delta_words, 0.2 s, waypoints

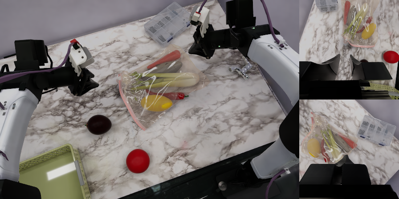R 144 591 392, -73 60 33, 43 2 90, 0. L -198 583 274, 70 58 42, 53 -2 -85, 37. Camera 743, -1 95 33, 100 1 0

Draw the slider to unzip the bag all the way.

R right 2 down 20 near 2 tipaway 0 L right 45 down 40 away 20 tipaway 0 open 1
